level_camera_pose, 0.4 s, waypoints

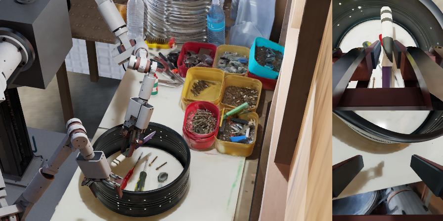R -186 1415 1100, 26 97 -6, 93 -26 -24, 78. L -138 1407 1292, -30 88 -38, -78 0 63, 22. Camera 1559, 0 68 73, 100 0 0
R453854525526597494593474476078 L466852573470588462422500563022

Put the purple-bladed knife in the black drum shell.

R453854525526596494593474475078 L453875574475588459413499550000
